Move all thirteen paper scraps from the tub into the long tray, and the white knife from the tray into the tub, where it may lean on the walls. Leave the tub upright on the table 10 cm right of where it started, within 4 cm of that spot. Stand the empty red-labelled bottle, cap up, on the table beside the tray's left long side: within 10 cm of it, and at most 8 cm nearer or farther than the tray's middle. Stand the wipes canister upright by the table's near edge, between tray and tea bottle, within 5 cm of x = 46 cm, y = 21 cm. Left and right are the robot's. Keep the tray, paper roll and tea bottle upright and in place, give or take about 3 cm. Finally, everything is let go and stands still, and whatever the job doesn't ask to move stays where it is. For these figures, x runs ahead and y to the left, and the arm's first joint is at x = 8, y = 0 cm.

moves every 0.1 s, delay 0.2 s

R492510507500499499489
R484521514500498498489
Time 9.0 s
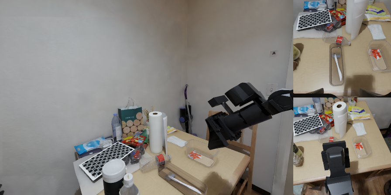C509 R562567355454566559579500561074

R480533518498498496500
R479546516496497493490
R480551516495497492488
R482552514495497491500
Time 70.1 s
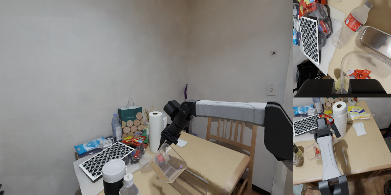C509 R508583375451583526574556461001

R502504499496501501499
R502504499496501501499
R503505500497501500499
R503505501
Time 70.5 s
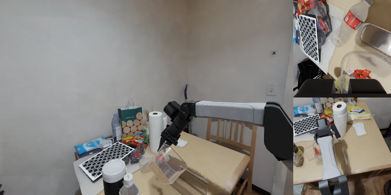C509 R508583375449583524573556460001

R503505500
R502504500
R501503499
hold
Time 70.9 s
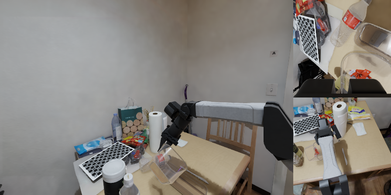C509 R509584375450583523573555459001

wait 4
R505498504496499506499
R510497507491499511499
R514495510488498516499
R514490510487497519499
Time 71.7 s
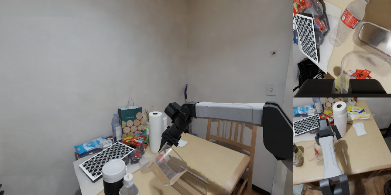C509 R510586376447583519571555456001

R510488506488496520499
R507487502488496519499
R506489500489496518499
R506490501489496518499
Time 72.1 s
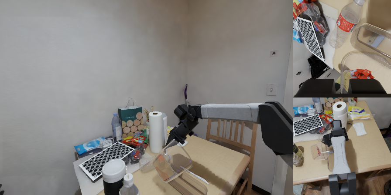C509 R517585382434575510561560448001

R508493502489497517499
R509494503489497517499
R509495504489498517499
R509496504489498517499
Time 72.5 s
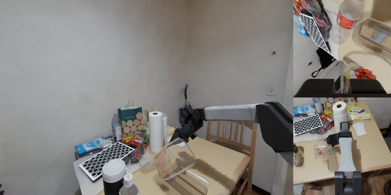C509 R521583384423563502551564442001

R509496503488498517499
R510497503488498516499
R509497503489498515499
R508497502490498514499
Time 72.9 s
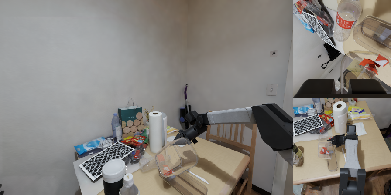C509 R525584388414550497540565435001

R506496501491498512499
R504496499493498509499
R503496500494498508499
R504497501495498508499
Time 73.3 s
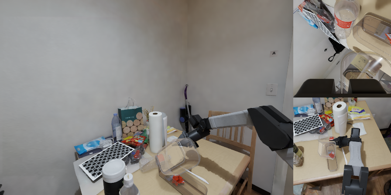C509 R528584389409540493533563430001

R505499502494499508499
R506501502494499508499
R504500501495499506499
R502498499496499504499
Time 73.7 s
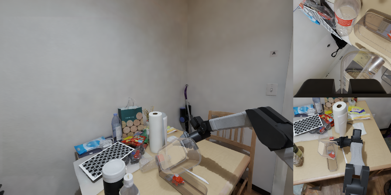C509 R529584391406533491529563428001

R500497499498499502499
R499497499
R499497499
R500498500
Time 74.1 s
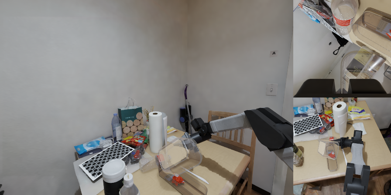C509 R530585391405530490528561426001

R500498500
hold
hold
hold
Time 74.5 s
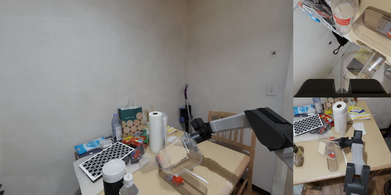C509 R530584390405529489528561426001

R513483497506499495499
R527467494513498490499
R534465503526496487499
R534466513539494487499
R531481517542492486499
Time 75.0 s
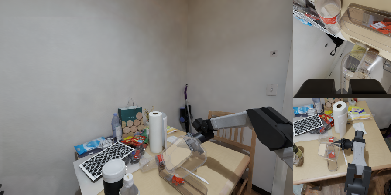C509 R536582388409538485534551421001

R528499517538492483499
R527513518534492481499
R528521520530493480499
R530522522528494479499
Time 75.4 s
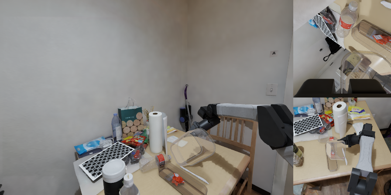C509 R545575392415552495546569444001

R532519522528494479499
R532516522528494479499
R533514521527494479499
R533513521527494478499
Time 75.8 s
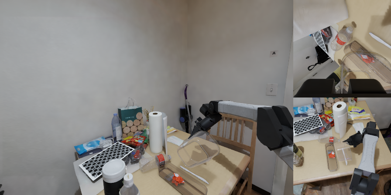C509 R553582398426567504561570463001

R533510523528494478499
R534508521527494478499
R536506517526495478499
R537500516526495477499
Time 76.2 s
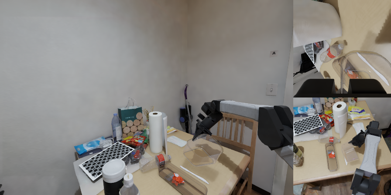C509 R561590405438576517574565483001

R537492516527495477499
R537488517528495478499
R538489516527495478499
R539492515526495477499
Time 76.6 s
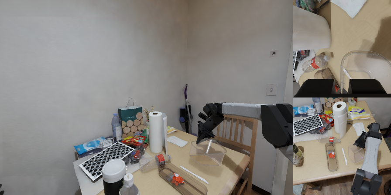C509 R570596411450581532585552500001

R539493515525495477499
R538493516525496476499
R537492516525496476499
R533493520525496477499
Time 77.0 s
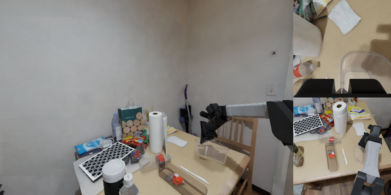C509 R578601416462578549592535515001

R529494523525497477499
R520497528524498478499
R513500530523498478499
R509497523517499482499
